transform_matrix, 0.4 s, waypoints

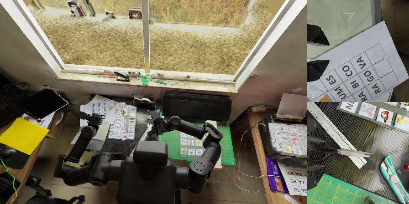R 331 -2 73, 7 22 -97, 37 -91 -18, 51. L 402 447 75, 25 15 -96, 94 -25 21, 31. Camera -91 -24 1310, 50 3 -87, 8 -100 1
right matrix: 0.927 0.368 0.067 0.331 0.347 -0.912 0.219 -0.002 0.141 -0.180 -0.973 0.073; gripper: 0.051
left matrix: 0.210 0.944 0.255 0.402 0.957 -0.252 0.146 0.447 0.202 0.213 -0.956 0.075; gripper: 0.031

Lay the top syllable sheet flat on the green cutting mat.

right matrix: 0.954 0.299 0.033 0.331 0.294 -0.950 0.106 0.011 0.063 -0.092 -0.994 0.056; gripper: 0.046
left matrix: 0.012 0.991 0.136 0.406 0.995 -0.025 0.100 0.463 0.102 0.134 -0.986 0.061; gripper: 0.030
